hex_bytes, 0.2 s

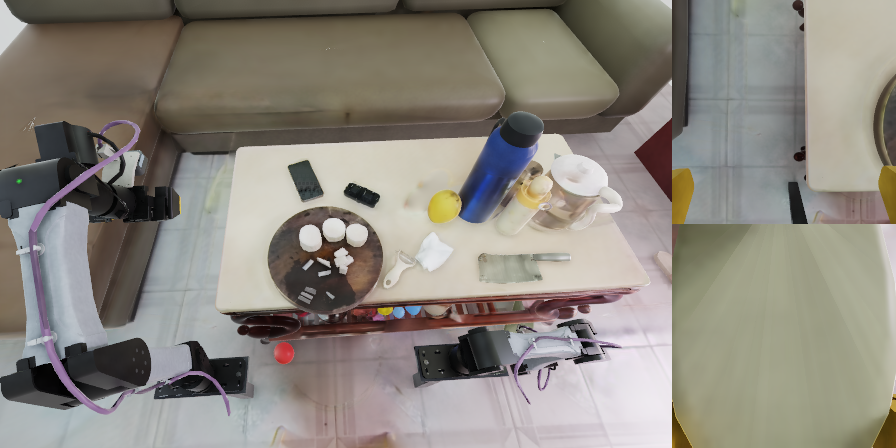R 650 1233 233, 41 80 44, 86 -17 -48, 79. L -382 527 366, -2 88 48, 100 -1 6, 93. Camera 1290, 0 85 53, 100 0 0

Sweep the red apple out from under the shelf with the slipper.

7D18027DC8307E875F945800800800800800800000
